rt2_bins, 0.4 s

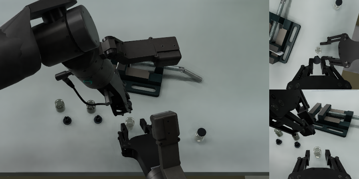R 476 -23 40, 87 31 -38, 30 -95 -10, 36. L 496 -5 108, 12 -34 -93, -98 -21 -5, 18. Camera 155 8 735, 51 -4 -86, -1 -100 4

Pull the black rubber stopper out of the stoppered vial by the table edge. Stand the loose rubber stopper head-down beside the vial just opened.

0 127 112 151 180 144 148 142 127 131 133 81 110 120 210
